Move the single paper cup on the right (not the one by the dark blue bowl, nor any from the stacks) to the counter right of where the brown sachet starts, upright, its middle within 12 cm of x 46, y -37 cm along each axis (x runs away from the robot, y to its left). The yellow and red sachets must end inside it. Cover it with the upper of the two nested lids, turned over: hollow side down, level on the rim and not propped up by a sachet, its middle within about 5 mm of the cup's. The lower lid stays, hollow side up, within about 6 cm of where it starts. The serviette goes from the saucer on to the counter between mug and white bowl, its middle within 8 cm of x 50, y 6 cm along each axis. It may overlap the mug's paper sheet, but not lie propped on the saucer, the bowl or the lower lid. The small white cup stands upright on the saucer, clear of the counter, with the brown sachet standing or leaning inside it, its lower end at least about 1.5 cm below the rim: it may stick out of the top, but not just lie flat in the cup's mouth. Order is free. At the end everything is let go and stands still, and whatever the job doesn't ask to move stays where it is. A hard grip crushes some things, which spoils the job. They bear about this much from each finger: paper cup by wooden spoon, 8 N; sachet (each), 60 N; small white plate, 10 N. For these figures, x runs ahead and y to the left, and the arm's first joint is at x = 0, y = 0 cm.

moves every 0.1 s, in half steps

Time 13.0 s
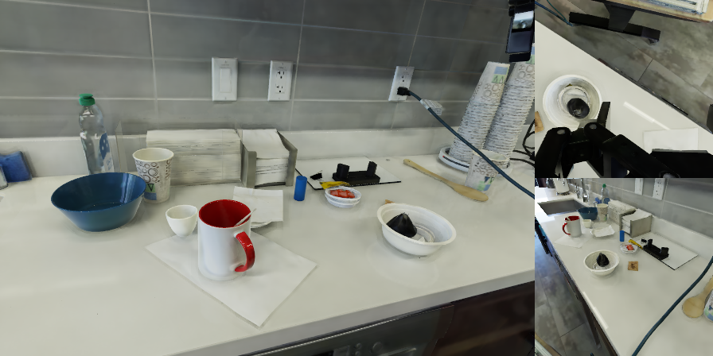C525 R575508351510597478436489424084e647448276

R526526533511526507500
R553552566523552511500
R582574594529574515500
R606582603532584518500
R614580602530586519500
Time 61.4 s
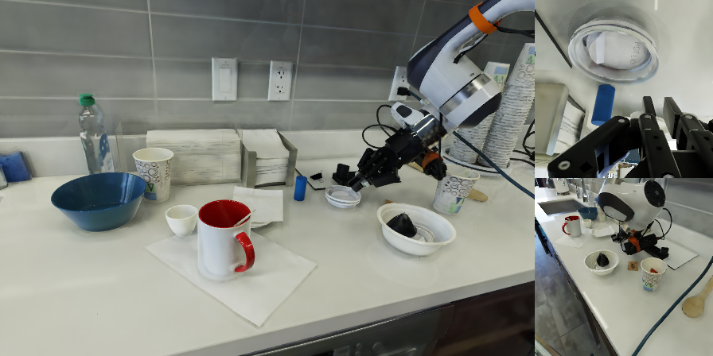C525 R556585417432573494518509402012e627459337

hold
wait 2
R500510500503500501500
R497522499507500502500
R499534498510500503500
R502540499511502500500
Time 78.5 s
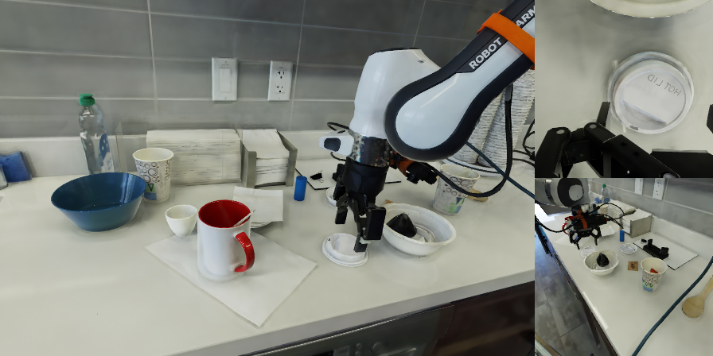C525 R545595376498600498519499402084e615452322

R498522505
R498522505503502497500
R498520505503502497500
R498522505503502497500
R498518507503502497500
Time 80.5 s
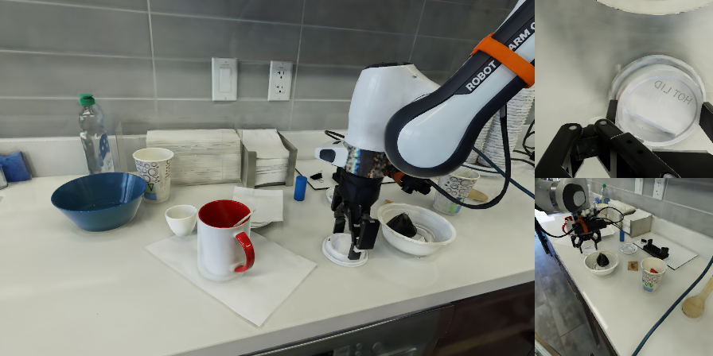C525 R545600377500600500518500402072e613455326

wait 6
R502504499
R502508499
R502512499
R502516499
R502514499
R502512499
R502512499
R501512497
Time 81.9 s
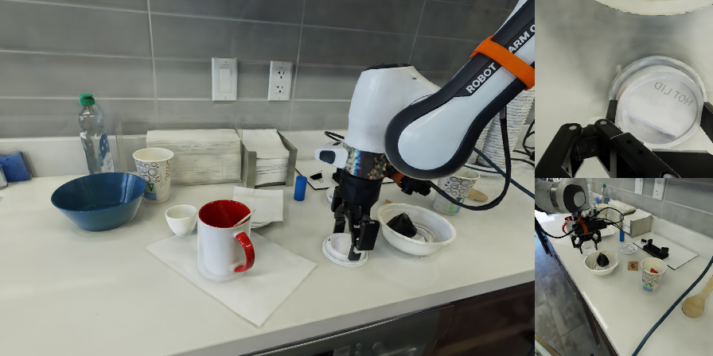C525 R545600377500600500518500402072e613455326

R501512497
R501510497
R501510497
R501510497
R501510497
R501510497
R503508497
R503508497
R503508497
R503482497
R503456497
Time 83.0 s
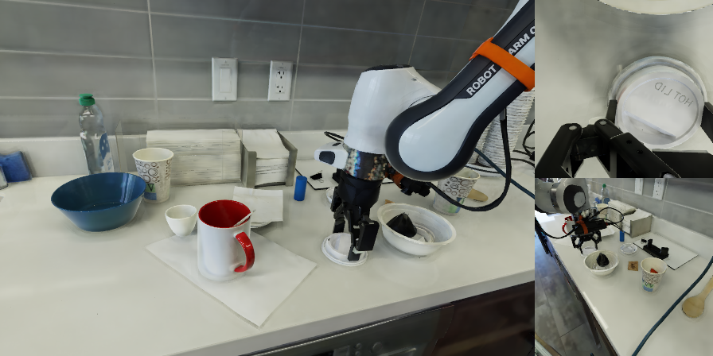C525 R545601377500600501518501402072e613454326

R506430498
R509404501
R536372517
R559352530
R583342543
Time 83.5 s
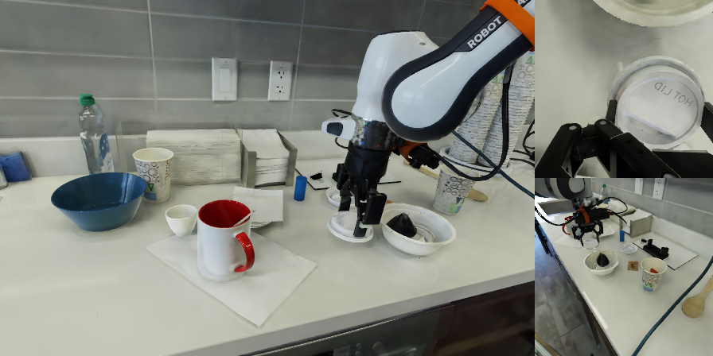C525 R548586381499600500516500401072e616450316

R597340546
R604344548
R603348546
R604360548498494501500
R605370550496494501500
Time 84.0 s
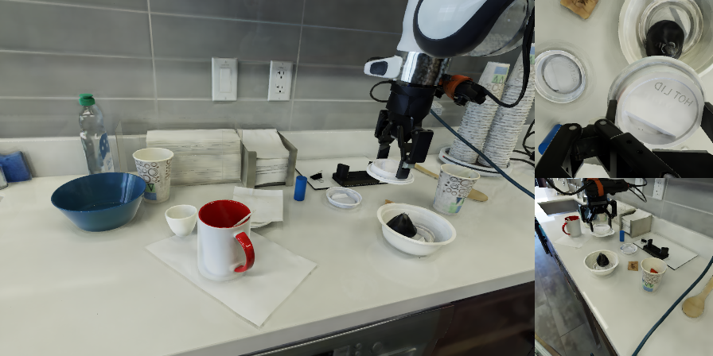C525 R567561395501600502516502401072e621446300

R611396556494494502500
R616416563494494502500
R618458569495494504500
R621490574494494502500
R617528573494492502500
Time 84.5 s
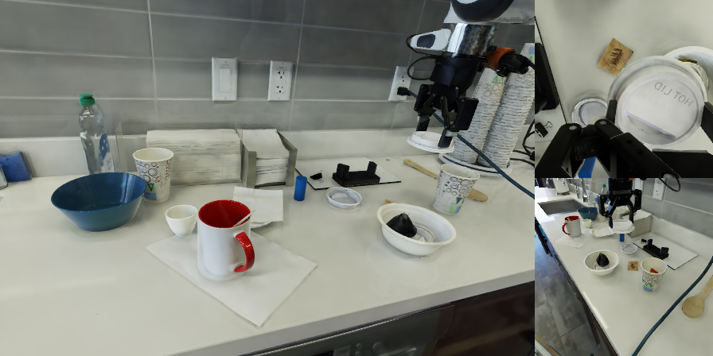C525 R592552409501600502515502401072e625446301

R612556577494492502500
R605570582494492502500
R603576587497492503500
R565550564499492503500
R530522543499492503500
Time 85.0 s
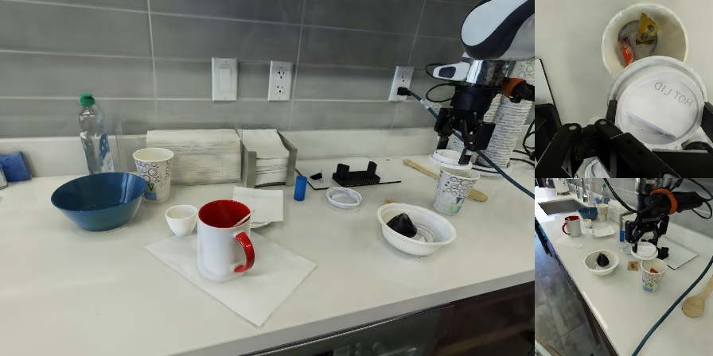C525 R613566422501600500515499401072e628448315

R499496522501492502500
R486480509501492502500
R487476505501492502500
R487478500501492502500
R490482497
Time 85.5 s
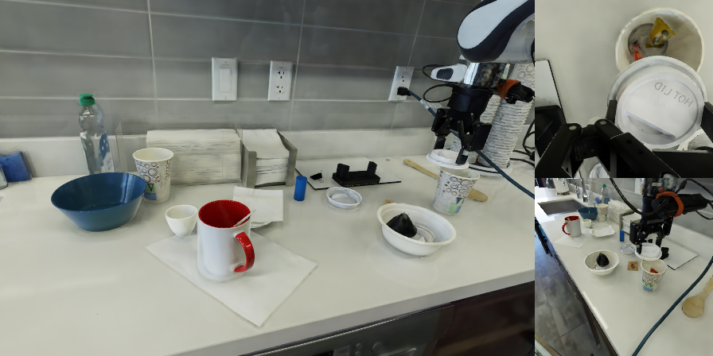C525 R613566425501600500517500401072e629449318

R495486491
R499490490
R501492491
R502496493
R501500496
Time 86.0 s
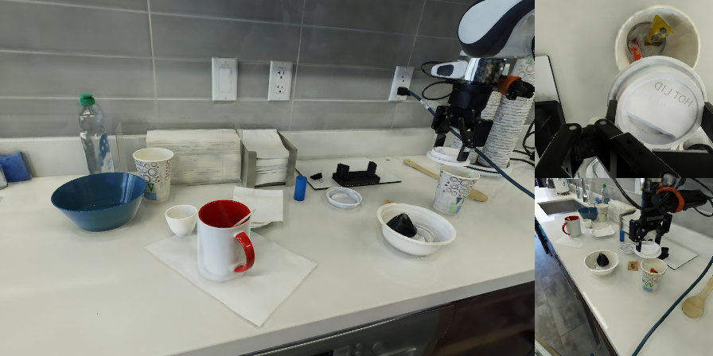C525 R612564425501600500519500402072e629449317

hold
hold
hold
hold
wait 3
R524506502
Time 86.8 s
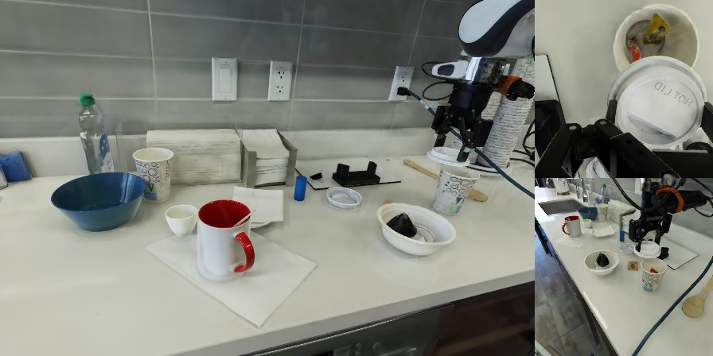C525 R612564424500600500518499402072e629449317

R542510506
R549510508
R550512510
R543514513
R534516513
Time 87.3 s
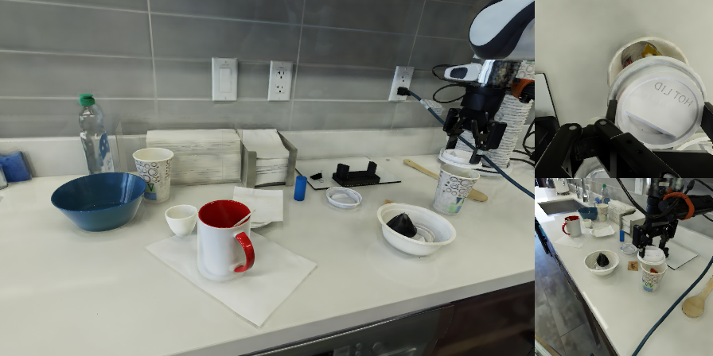C525 R620565424500600499518499402072e630449317

R526516514
R517520513
R512522515
R505524515
R503526516
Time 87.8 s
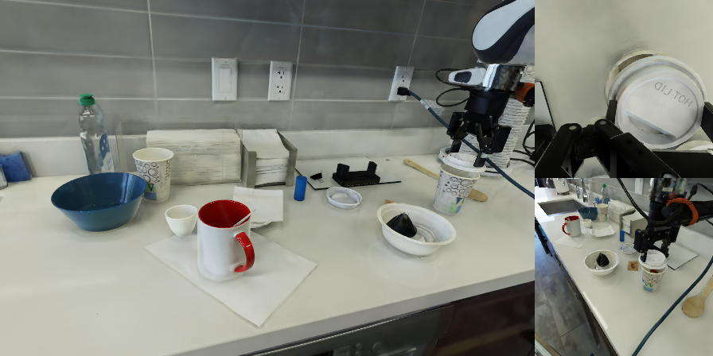C525 R623567424500600498518498402072e631449318

R503526516
R505526513
R505522513
R505516513
R505512515
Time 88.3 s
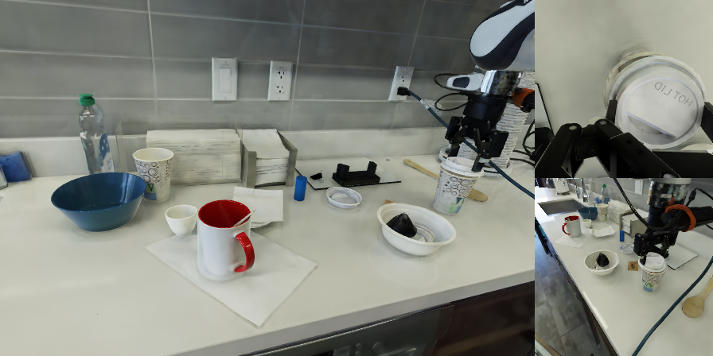C525 R623570424500600498518498402072e631450320

R505508515
R505508515
R504508511
R501506508
R499504504
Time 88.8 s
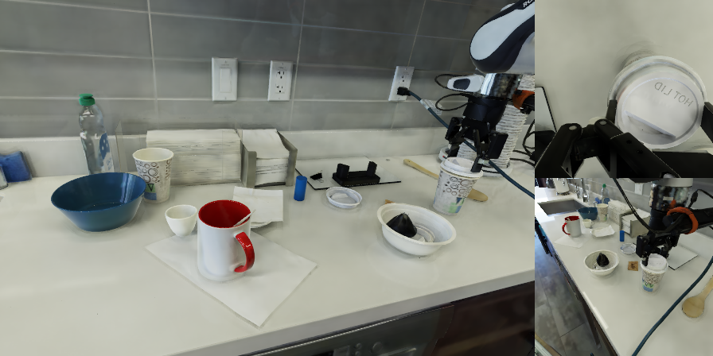C525 R624571426500600500518500402072e631450321

hold
hold
hold
hold
hold
hold
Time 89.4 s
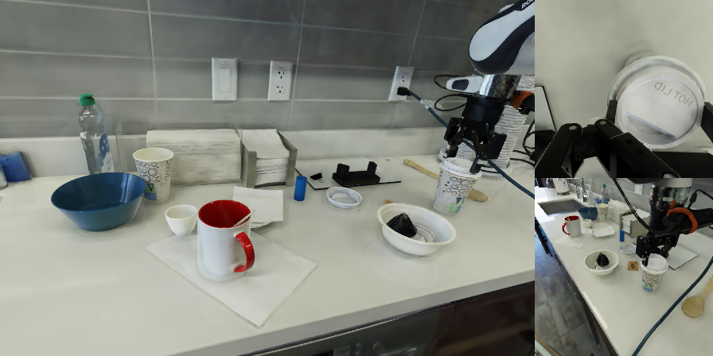C525 R623571426500600500519500402072e631450321

R501500502
R501504502
R501506502
R501508502
R501512502
R499514503
R499512503
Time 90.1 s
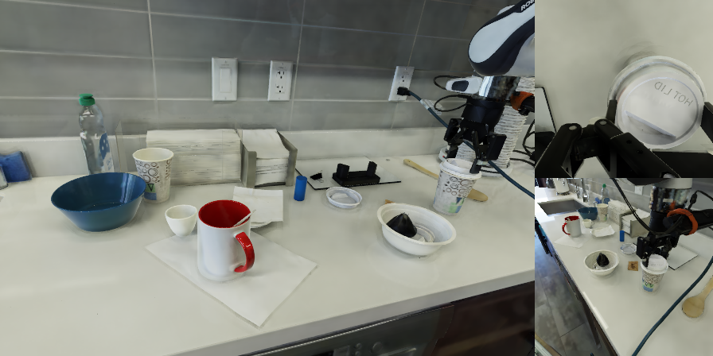C525 R624572426500600500519500402072e631450321

R500510500
R500508500
R499508498
R499508498
R499506498
R499506498
R499506498
R499506498
R499506498
R499506498
R499506498
R499506498
R499504498
hold
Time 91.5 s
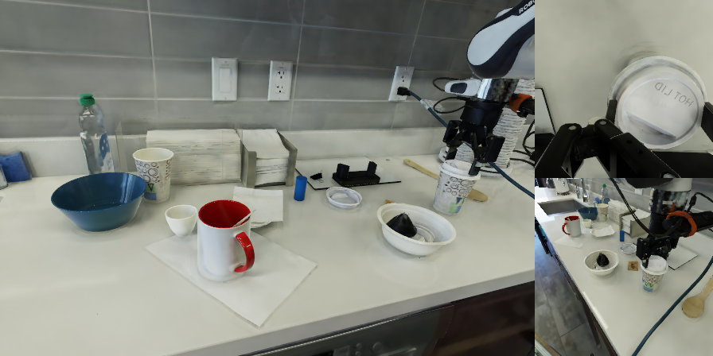C525 R623573426500600500518500402073e631451322

hold
hold
R502500499500502500512
R502500499500502500512
R500498500500500500509
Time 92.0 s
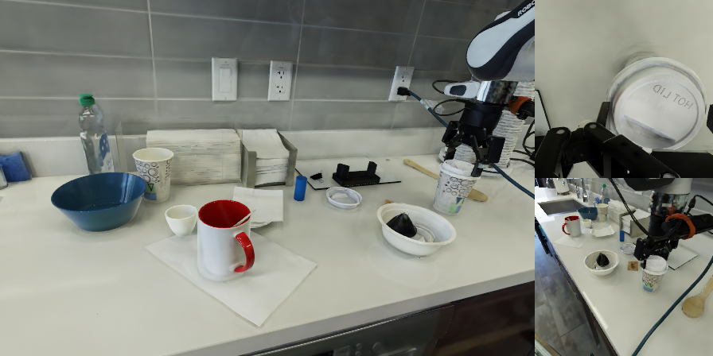C525 R623574426500600499518499402084e631451323

R501490504
R499484504
R501484504
R501484504
R501484502
R500488500
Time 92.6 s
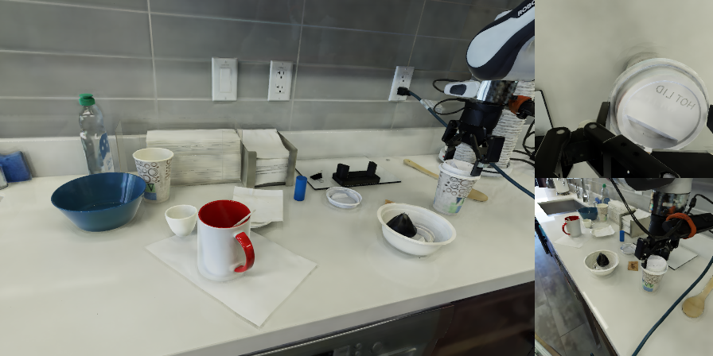C525 R624574427500600500518500402084e631451322

R499492498
R499476496
R498458494
R500440494
R497428492
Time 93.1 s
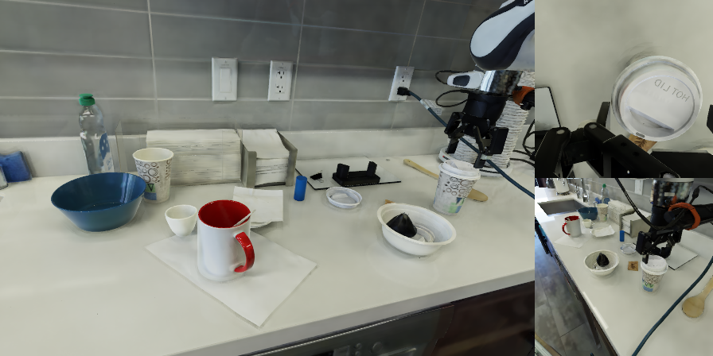C525 R624569427501600501518501402084e631450320

R497446492
R495468491
R495490491
R494502494
R494506494
